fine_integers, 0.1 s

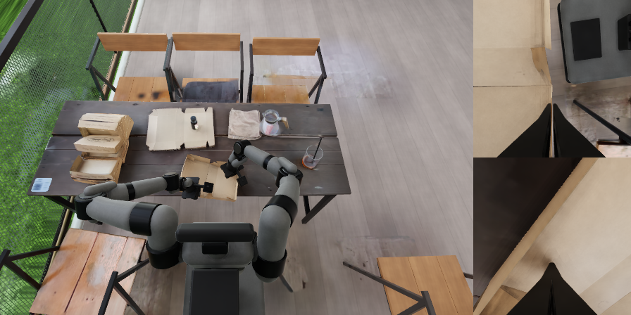R 415 -30 14, -5 16 -99, -52 84 17, 0. L 291 119 61, -6 -28 -96, -99 15 2, 2. Camera -126 -35 1210, 47 -2 -88, -1 -100 2
41489,-2956,1436,8546,-30063,-2689,0,29064,11937,6136,18941,-21924,2571,196

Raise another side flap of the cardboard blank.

41109,-3429,846,8453,-29970,-2343,0,29011,10663,7276,19667,-22944,1212,0
